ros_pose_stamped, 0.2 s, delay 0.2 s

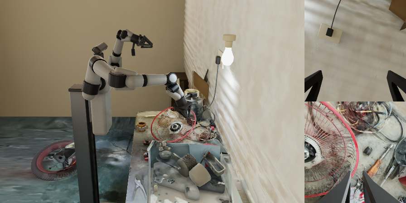R 518 -175 174, 35 19 -92, 69 -72 11, 16. L 273 242 498, 93 -2 -36, -9 95 -31, 89. Camera 475 -1756 837, -9 94 -34, 100 10 0
right_pose: {position: {x: 0.5176, y: -0.1747, z: 0.1742}, orientation: {x: -0.905, y: -0.374, z: -0.203, w: 0.024}}
right_gripper: {position: 0.0159}
left_pose: {position: {x: 0.2733, y: 0.2419, z: 0.4979}, orientation: {x: -0.127, y: 0.813, z: -0.102, w: 0.559}}
left_gripper: {position: 0.0889}

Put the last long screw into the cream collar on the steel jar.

right_pose: {position: {x: 0.5140, y: -0.2262, z: 0.1330}, orientation: {x: -0.951, y: -0.260, z: -0.168, w: 0.029}}
right_gripper: {position: 0.0165}
